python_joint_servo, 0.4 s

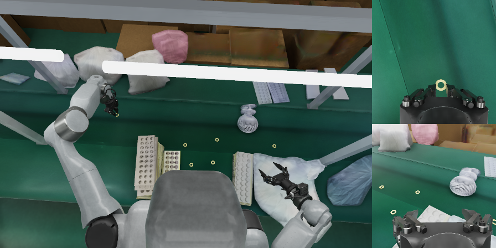R joints 83 -73 -86 116 5 -29 -80, 295 -447 223, 75 33 -57, 40 -91 -1, 89. L joints 134 61 -51 -49 137 21 -59, 612 399 189, 0 2 -100, 94 -33 0, 21. Camera 28 -21 1280, 43 0 -90, 1 -100 1
right.servo_j([1.451, -1.278, -1.499, 2.024, 0.086, -0.504, -1.394])
right.gripper.move(0.089)
left.servo_j([2.334, 1.062, -0.897, -0.861, 2.388, 0.374, -1.035])
left.gripper.move(0.021)

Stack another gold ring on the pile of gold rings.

left.servo_j([2.495, 1.231, -1.108, -0.990, 2.440, 0.017, -0.941])
left.gripper.move(0.016)
